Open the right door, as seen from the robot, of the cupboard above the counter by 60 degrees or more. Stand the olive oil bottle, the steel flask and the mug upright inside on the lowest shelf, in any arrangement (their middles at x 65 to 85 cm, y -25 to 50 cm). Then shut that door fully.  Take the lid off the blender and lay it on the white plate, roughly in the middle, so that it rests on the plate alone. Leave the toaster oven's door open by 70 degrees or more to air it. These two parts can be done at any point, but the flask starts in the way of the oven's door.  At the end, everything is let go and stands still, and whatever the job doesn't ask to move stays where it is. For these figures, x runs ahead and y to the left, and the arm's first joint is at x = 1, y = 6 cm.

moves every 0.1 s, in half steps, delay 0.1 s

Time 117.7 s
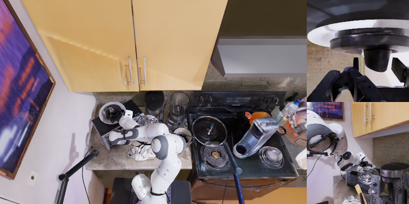C552 R419812469441540570424500435052e521740362

R544448447482502491460
R543470444471504486460
R534498449463506480460
R526518452458508476460
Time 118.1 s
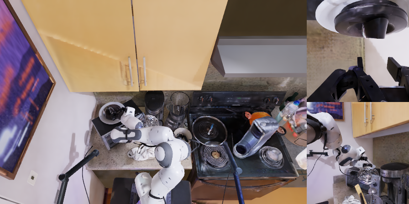C552 R423800465441545567424496435031e522733349

R528534453456508471470
R532542455453510468479
R539550453450510464488
R547558450449510462500
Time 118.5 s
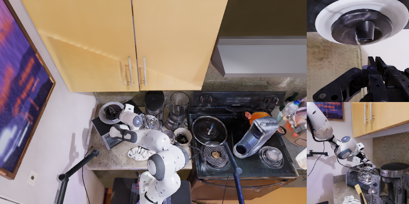C552 R425800457448565555423491437000e514724332

R553568440448508459500
R561572432448506457500
R564570429452506459500
R562562433458506461500
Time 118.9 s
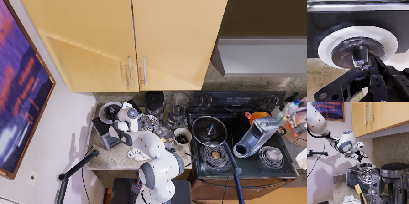C552 R430806448460584538422491438000e508721325

R557554441464506466500
R545544458474506474500
R543538464479508478500
R542538466481508479500
